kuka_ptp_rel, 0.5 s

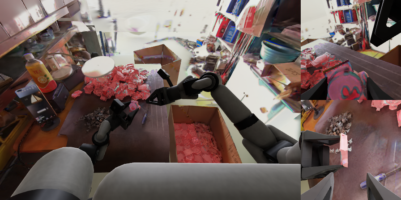R joints -13 26 -23 -119 60 67 -12, 465 56 506, 12 85 -51, 67 -45 -60, 37. L joints 39 31 10 -135 10 -6 -36, 457 133 473, 76 -65 -4, -64 -74 -21, 47. Torso joints 455. Base. Camera 62 57 928, 69 0 -72, 1 -100 1

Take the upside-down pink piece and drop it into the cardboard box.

R: PTP_REL {A1 -0.71, A2 -1.11, A3 -0.81, A4 0.93, A5 0.00, A6 -0.30, A7 -1.49}
R: GRIP(37.8)
L: PTP_REL {A1 -1.13, A2 1.97, A3 -1.80, A4 1.29, A5 -0.42, A6 -3.04, A7 -0.33}
L: GRIP(29.8)
